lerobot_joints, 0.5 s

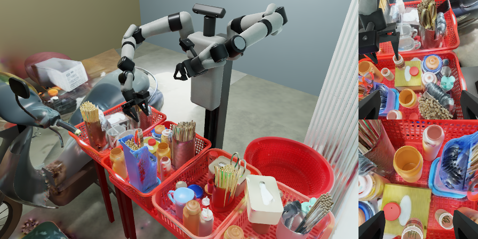R joints -66 41 -63 -98 29 27 -57, 460 -3 302, -7 56 -83, 99 10 -1, 61. L joints -124 66 -111 -91 74 -10 -76, 355 151 525, 0 -77 -63, -100 6 -6, 73. Camera 1093 812 983, -61 -56 -56, -68 74 0
{"right_j1.pos": -65.5, "right_j2.pos": 41.0, "right_j3.pos": -63.3, "right_j4.pos": -98.3, "right_j5.pos": 28.9, "right_j6.pos": 27.5, "right_j7.pos": -57.4, "right_grip.pos": 68, "left_j1.pos": -123.6, "left_j2.pos": 65.6, "left_j3.pos": -111.1, "left_j4.pos": -91.4, "left_j5.pos": 74.3, "left_j6.pos": -9.6, "left_j7.pos": -76.3, "left_grip.pos": 81}

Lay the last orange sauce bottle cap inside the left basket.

{"right_j1.pos": -78.4, "right_j2.pos": 40.7, "right_j3.pos": -65.6, "right_j4.pos": -96.1, "right_j5.pos": 29.4, "right_j6.pos": 47.9, "right_j7.pos": -62.1, "right_grip.pos": 100, "left_j1.pos": -123.6, "left_j2.pos": 65.6, "left_j3.pos": -111.1, "left_j4.pos": -91.4, "left_j5.pos": 74.3, "left_j6.pos": -9.6, "left_j7.pos": -76.3, "left_grip.pos": 82}
